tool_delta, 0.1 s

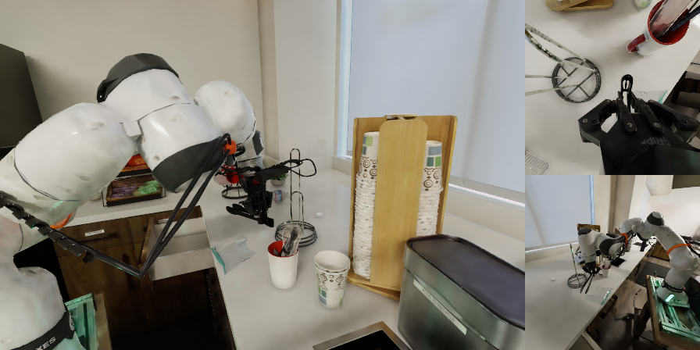R -18 389 825, 16 98 -14, -67 1 -74, 22. Camera 511, -1 26 96, 100 5 0

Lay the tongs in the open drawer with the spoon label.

R457522497497502508478
